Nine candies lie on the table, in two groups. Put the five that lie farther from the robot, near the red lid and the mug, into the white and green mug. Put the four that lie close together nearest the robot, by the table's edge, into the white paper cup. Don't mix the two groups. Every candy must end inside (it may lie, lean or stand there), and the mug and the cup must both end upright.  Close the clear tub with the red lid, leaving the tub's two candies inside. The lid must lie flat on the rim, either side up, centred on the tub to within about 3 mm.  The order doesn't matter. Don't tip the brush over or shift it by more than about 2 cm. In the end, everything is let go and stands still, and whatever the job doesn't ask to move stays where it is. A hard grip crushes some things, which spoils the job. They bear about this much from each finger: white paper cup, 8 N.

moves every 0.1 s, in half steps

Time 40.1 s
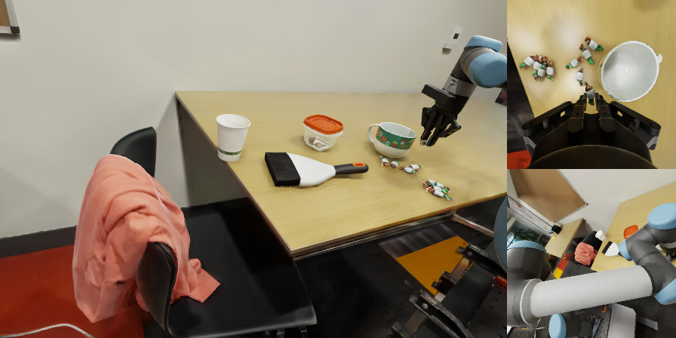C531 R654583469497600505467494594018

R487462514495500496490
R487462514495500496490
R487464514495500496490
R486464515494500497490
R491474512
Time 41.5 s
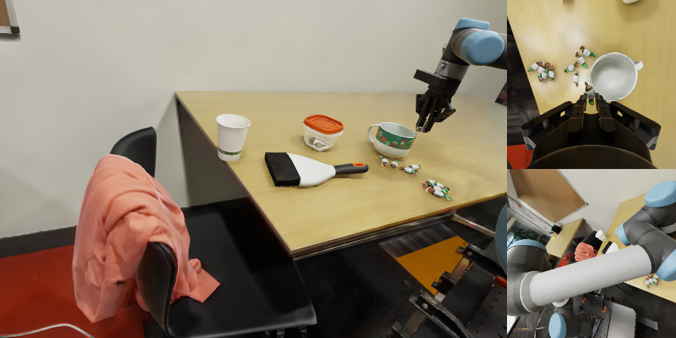C531 R648575474500600500467500594018

R474502519
R474506519
R474510519
R474512519
R476512518
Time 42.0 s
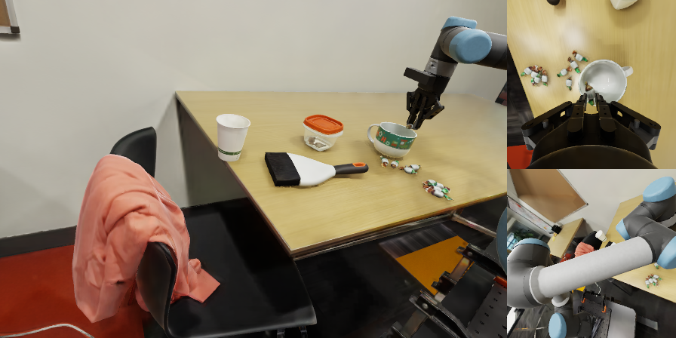C531 R643576479500600501467499594018

R476514518
R478518517
R477522516
R478522515
R485528511
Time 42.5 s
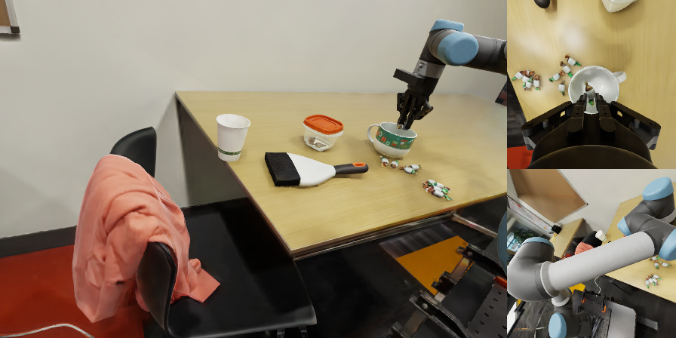C531 R638579483500600500467499594018

R492534507
R495538503
R494538501
R495538499
R498540497
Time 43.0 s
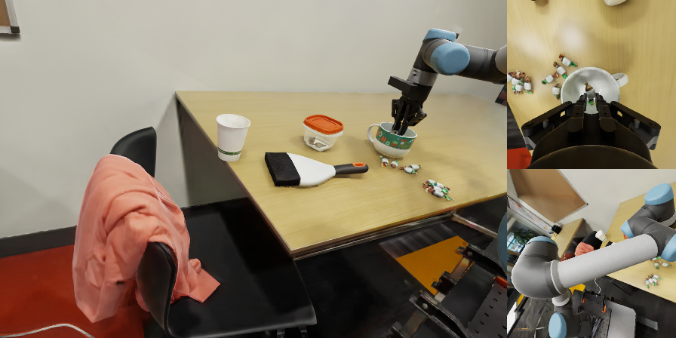C531 R637585484500600501467499594018

R500542496
R500542496
R500540496
R500538496
R500530496
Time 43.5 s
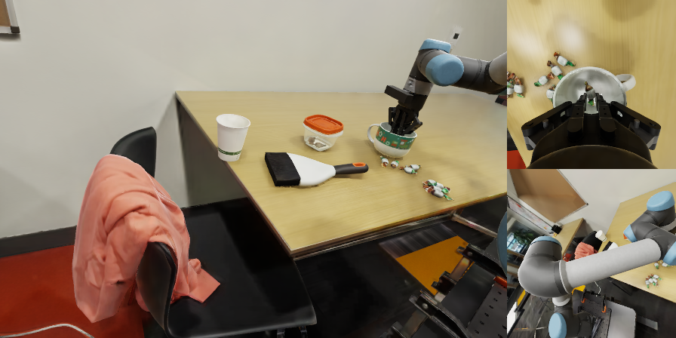C531 R637592484500600501467499594018

R499524494
R499516494
R499512494
R500508496497500499514
R500508496497500499509
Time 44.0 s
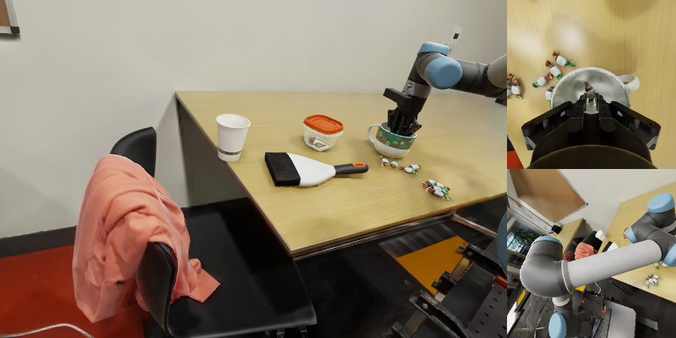C531 R637594484500600500467500594022

R500506496500500500509
hold
R500488500
R501472502
R501462502
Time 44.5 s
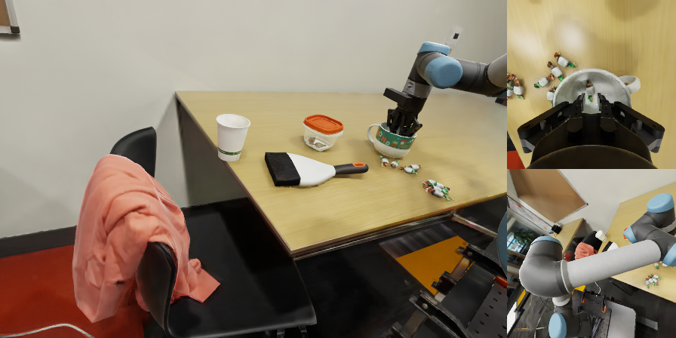C531 R637593483500600500467500594026

R501460502
R502458503
R502458503
R501456506
R501456506
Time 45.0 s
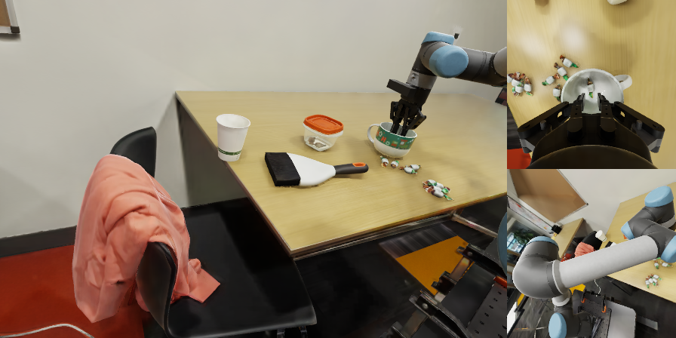C531 R637586483500600499467500594026

R501456506
R502456503
R502454503
R502454503
R502466503
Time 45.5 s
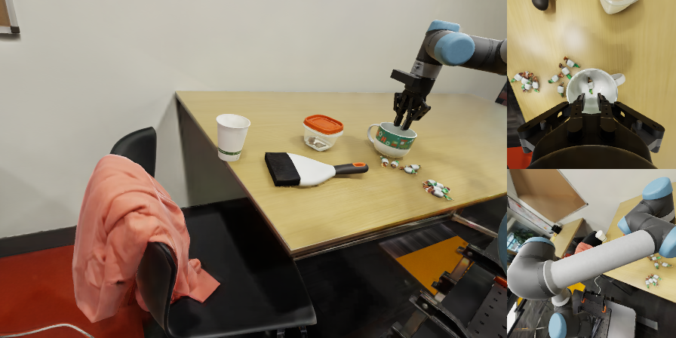C531 R637579483500600499467500594026

R502478503
R502488503
R502488503
R502492503
R501496502
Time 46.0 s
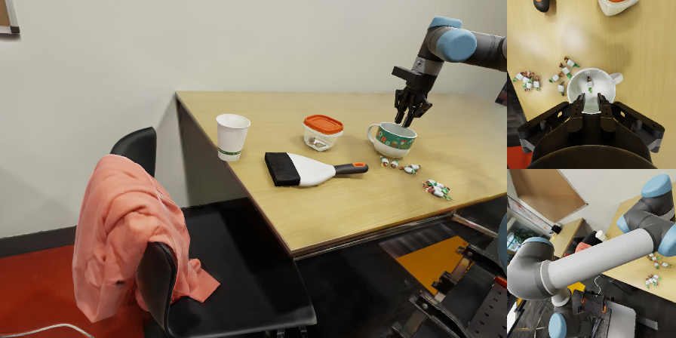C531 R637577484500600500467500594026

hold
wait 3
R511500487
R538500453500504500500
R569500410500510500500
R583504379498514501500
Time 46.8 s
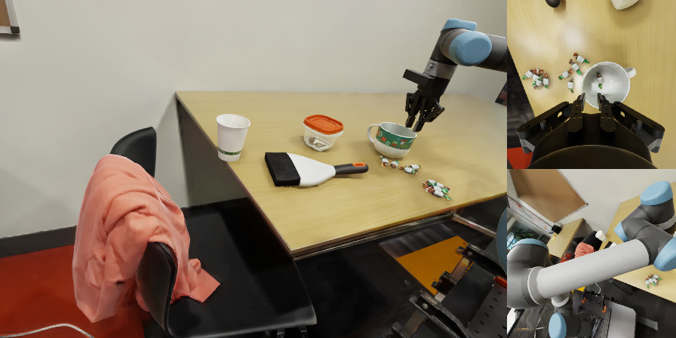C531 R645577473500600500471500596026

R573506378498512501500
R547506409500508500500
R521502456
R505502488
hold
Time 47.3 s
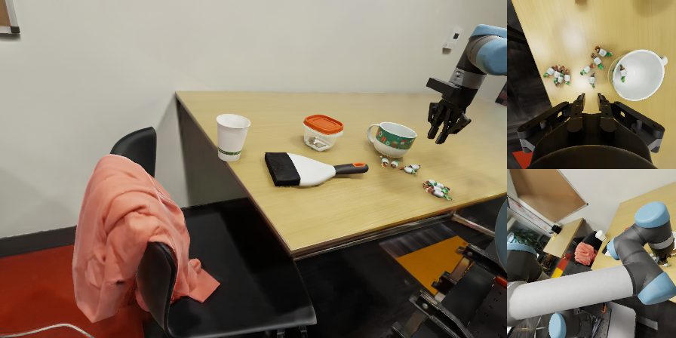C531 R653577459500600501475499597026

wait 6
R496514498505506501506
R492526498513514502506
R489532497517520502505
R490530499517520502500
R493528499518518503500
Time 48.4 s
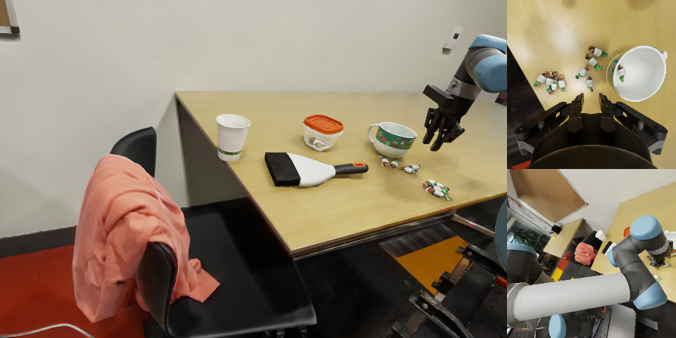C531 R651583459499599511487489599032

R494528501518518503500
R495530499513512502500
R496532498505508501500
R496534498503504501500
R496536498
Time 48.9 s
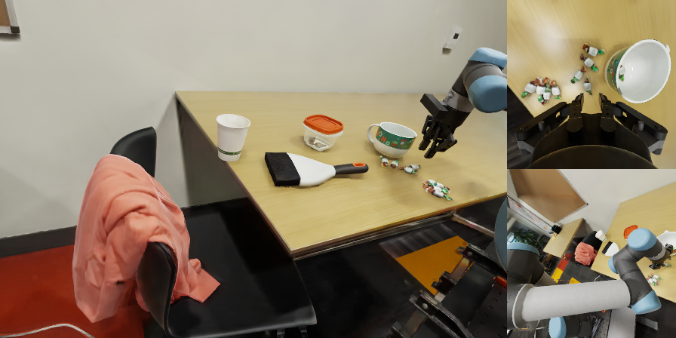C531 R650589459499598519494481598032

R496536498
R496536498
R496536498
R498528497
R498528497
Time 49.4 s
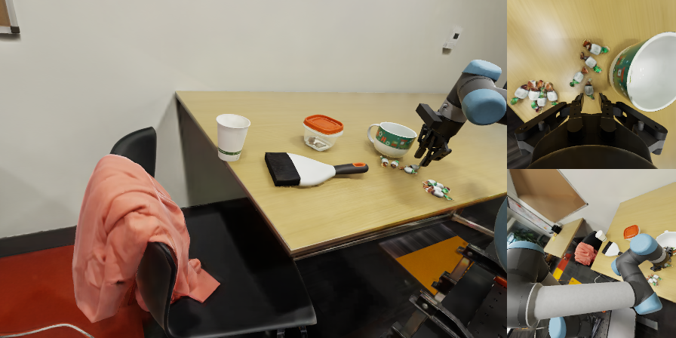C531 R650596459500598519495481598032

R498530497
R496534498
R499526498
R499518498
R499510498
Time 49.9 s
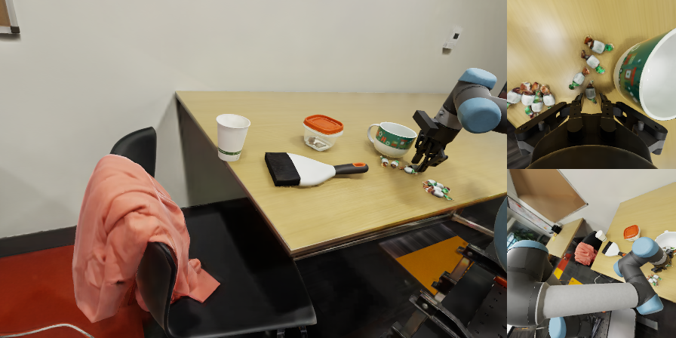C531 R650601459499598519495481598032

R499506498
R499502498
hold
R499502498501500502467
R499500498501500502467
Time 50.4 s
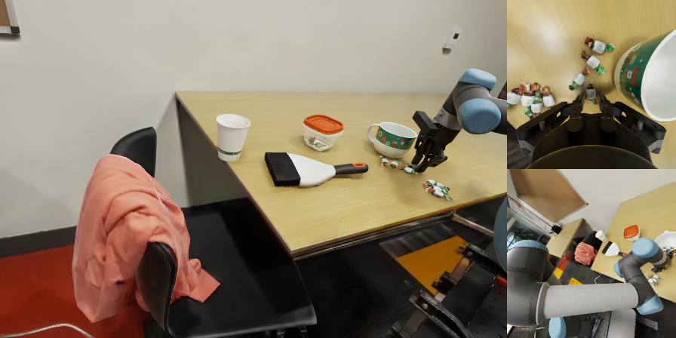C531 R650602459499598519495481598025

R499500498500500500470
R499500498500500500480
R500500500500500500480
R500498500500500500480
R500492500
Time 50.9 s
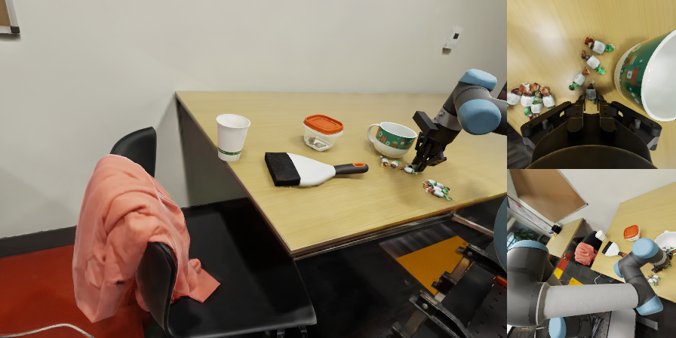C531 R650602459499598519495481598020

R500486500
R498474501
R499466503
R499460505500500500490
R499458507
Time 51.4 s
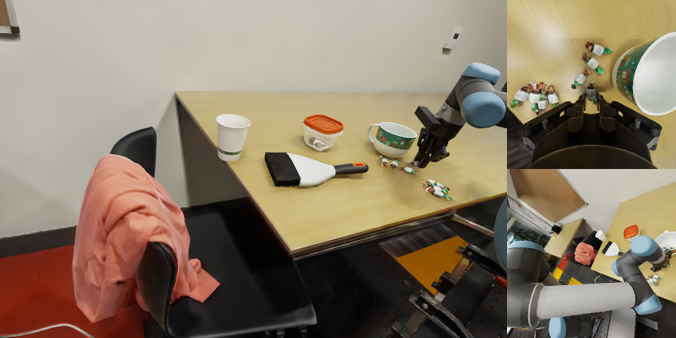C531 R649597458499598518495482598020

R499458510497500499490
R500458512495500499490
R498458513493500499490
R498456513495500499490
R496458514495500499490
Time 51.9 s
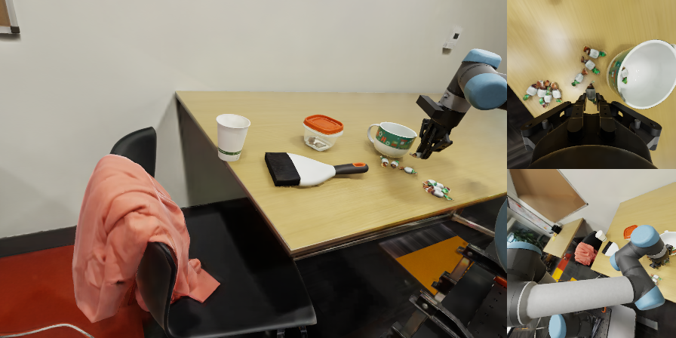C531 R649590459499599512495488599020

R496458516495500499490
R494458517495500499490
R493458516495500499490
R494460517495500499490
R492460518495500499490
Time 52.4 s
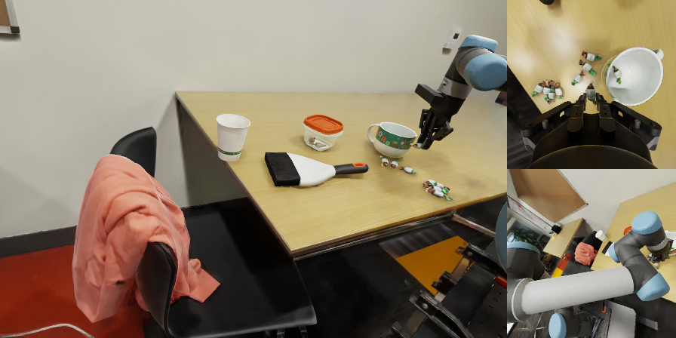C531 R647583462499600506495494600020

R493460520495500499490
R493462520493500499490
R491464521493500499490
R490468522493500499490
R493480516
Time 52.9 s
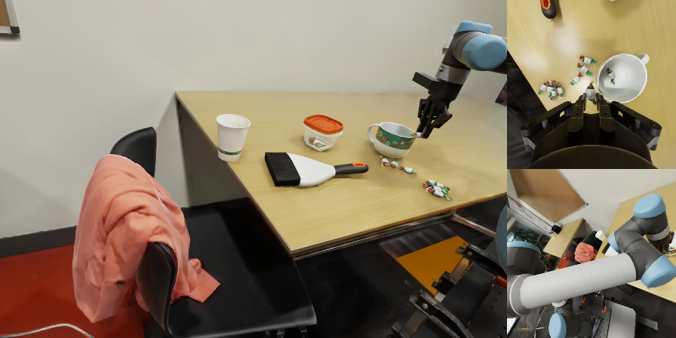C531 R645576466499600500495500600020

R498490508
R499496503
R499496503
R499496503
R500496504
R499496503
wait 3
R495500512
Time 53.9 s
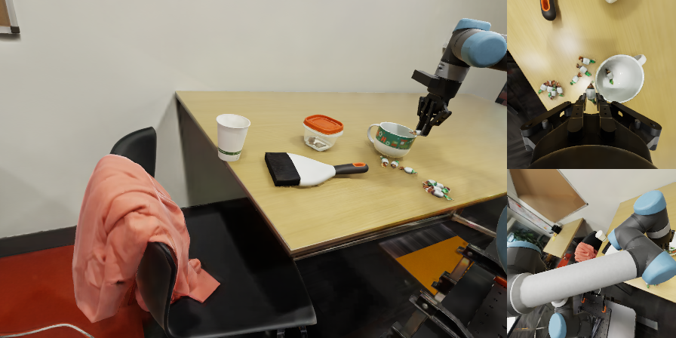C531 R645575467500600500495500600020

R490500522
R486502529
R486502529
R486504529
R485506530
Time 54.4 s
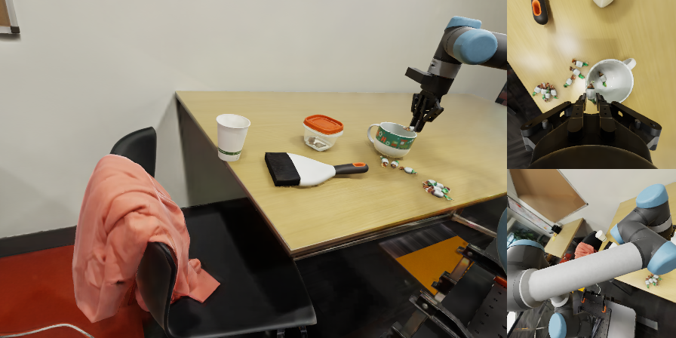C531 R642575473500600500495500600020

R485508530
R486508529
R486512529
R487516526
R488518528
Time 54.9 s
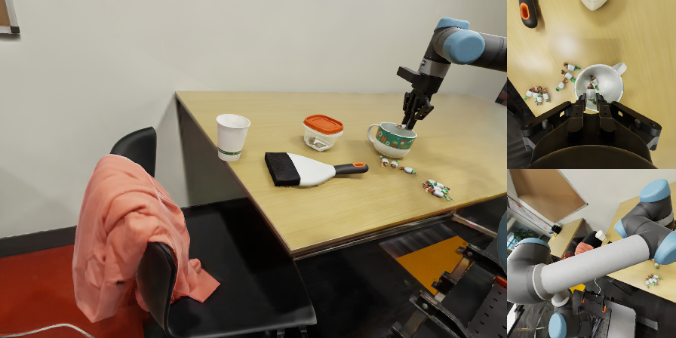C531 R639577479500600500495500600020

R487518526
R490524519
R494530513
R498534508
R496532509
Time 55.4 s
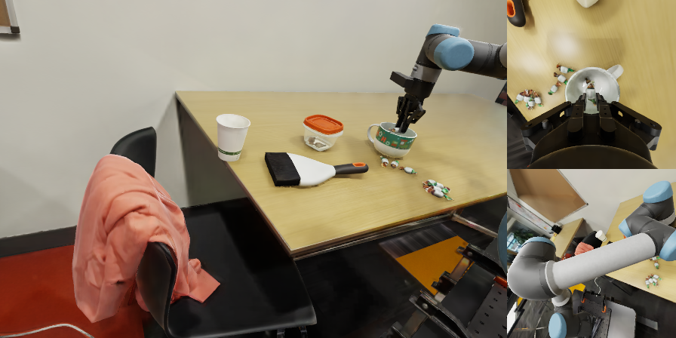C531 R637582483500600500495500600020

R498534504
R499534503
R500538500
R500538500
R499538498
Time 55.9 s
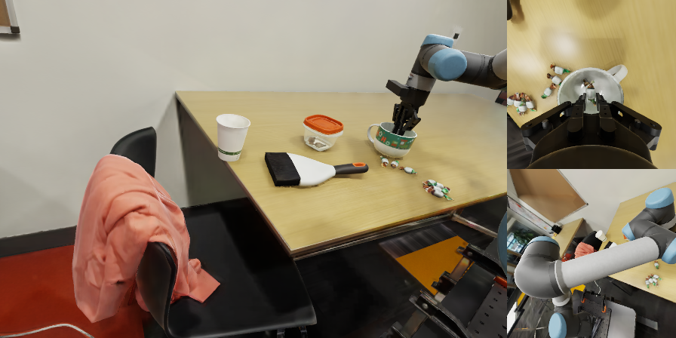C531 R637589484500600501495499600020

R501536497
R501528497
R500522496
R500512496
R500510496
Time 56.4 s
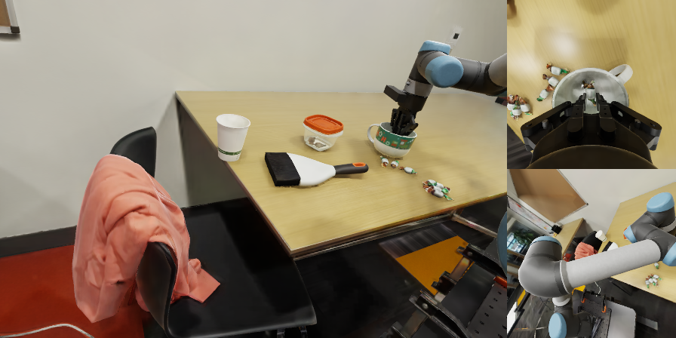C531 R637593484500600501495499600020

R501506497499500498514
R501506497499500498509
R501506497500500500509
R499506498
R499492498
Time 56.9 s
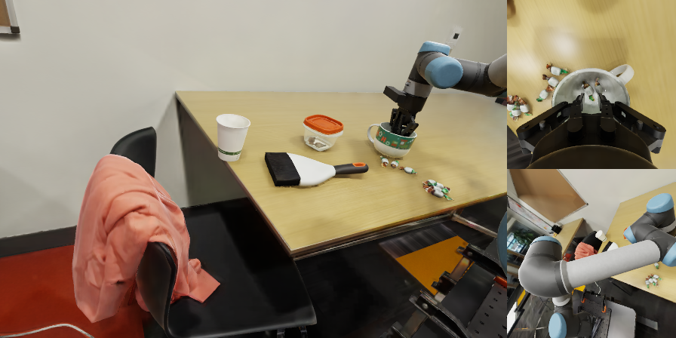C531 R637593483500600500495499600029

R500478500498504501500
R500466500
R501462502500506500500
R502460503502508499500
R503458505502510499500
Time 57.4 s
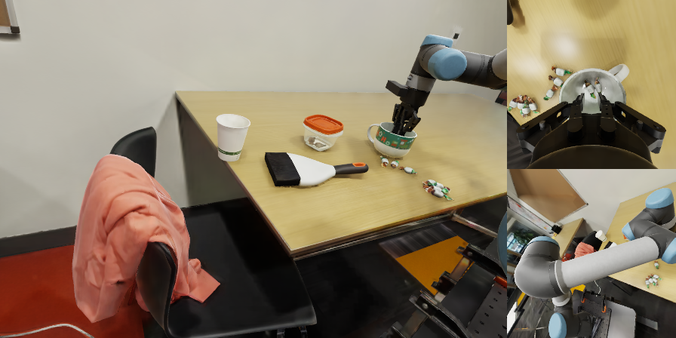C531 R637588483500600499499501600029

R503456505502512499500
R502454503502512499500
R502454503502512499500
R500454504502512499500
R500454504502512499500
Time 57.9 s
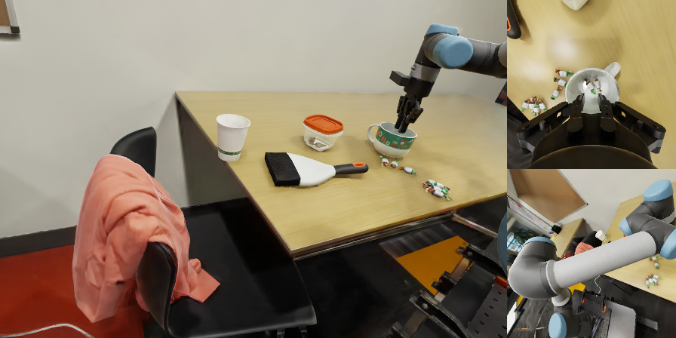C531 R637582483500600499508501600029

R500462504504510500500
R502474503
R502484503
R502488503
R501488502
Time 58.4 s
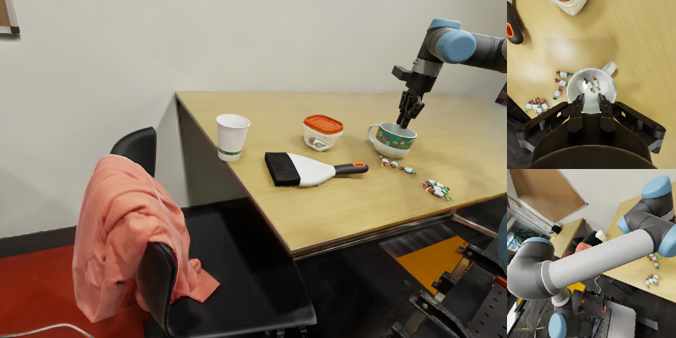C531 R637578483500600500512500599029

R501492502
R501494502
hold
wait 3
R502500492500504500500
R510500469500516500500
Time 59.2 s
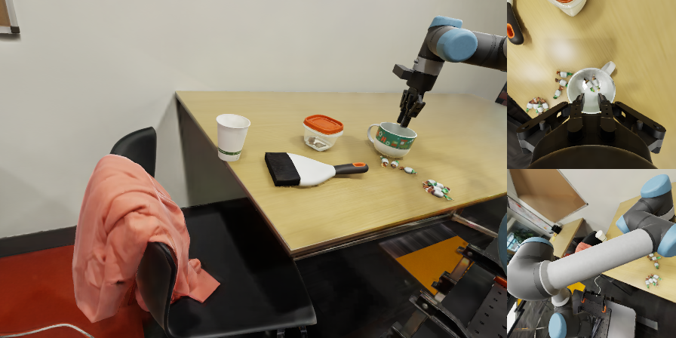C531 R637577482500600501514499599029

R519500436500534500500
R527502406500550500500
R528504387498558501500
R524506380498560501500
R518508382500556500500
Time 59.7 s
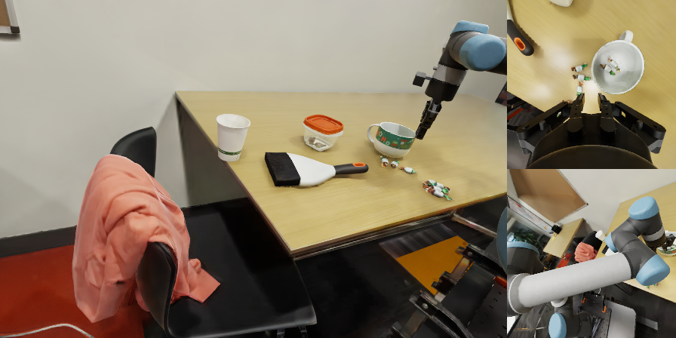C531 R642577460500600500551500586029

R511510399500546500500
R505508433500530500500
R504506470500514500500
R500504491
R501504497
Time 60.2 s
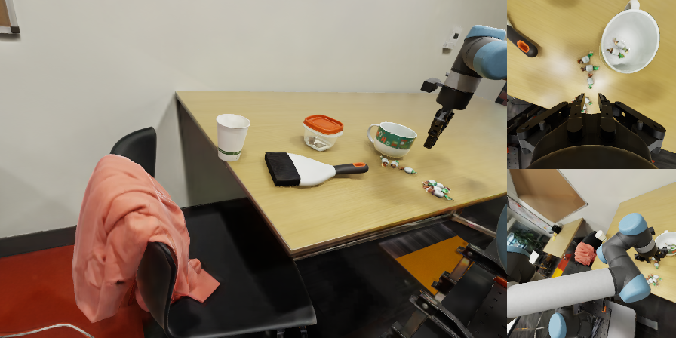C531 R644578450500600501566499575029

R498504497
R498504497
R498504497
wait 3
R495512503
R492522507
R489532509
R489532509
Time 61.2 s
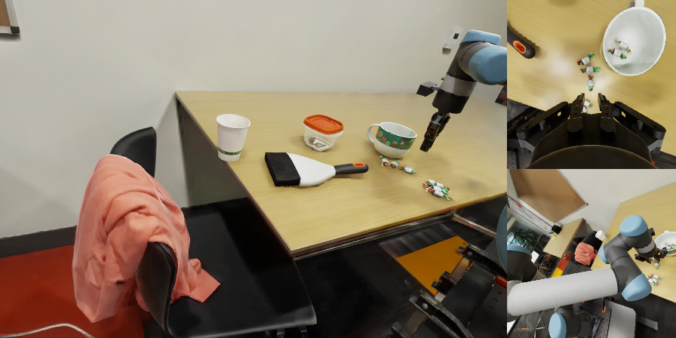C531 R642581450500600501566499575029

R491534508
R492534507
R492536507
R491536505
R493538504
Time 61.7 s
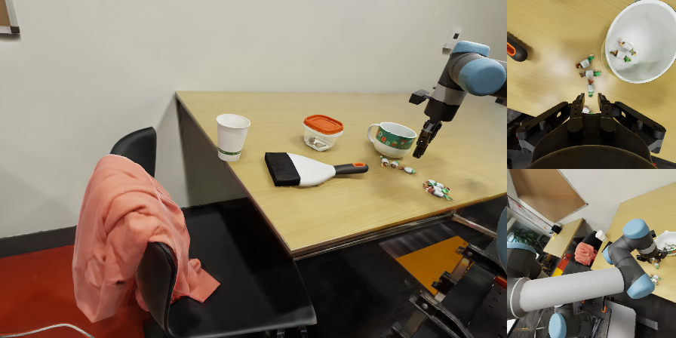C531 R641588452500600501566499575029

R496538500
R496538500
R496538500
R496534500
R499532498
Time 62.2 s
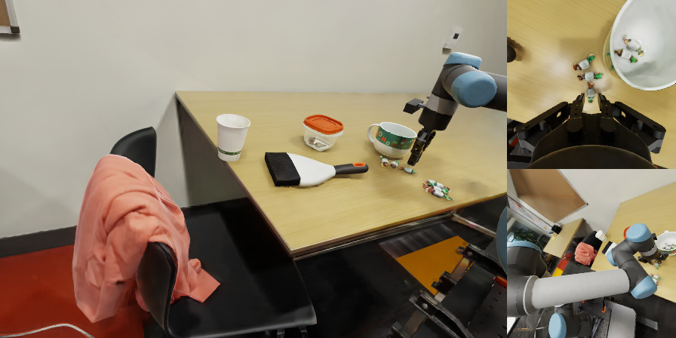C531 R640595453500600501566499575029

R499532498
R499536498
R499536498
R499530498
R499522498
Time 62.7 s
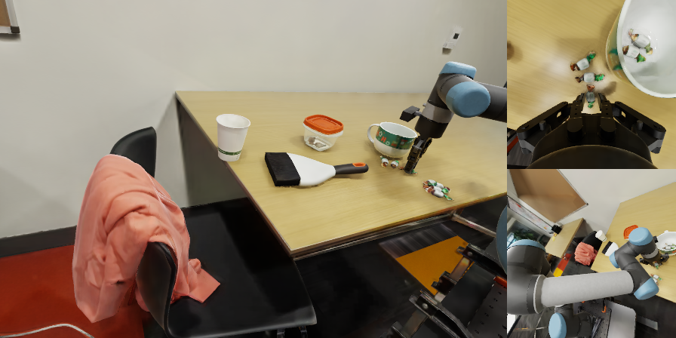C531 R640601453500600501566499575029

R499514498
R500508496
R498506497
R499504498
R500502500497498499471
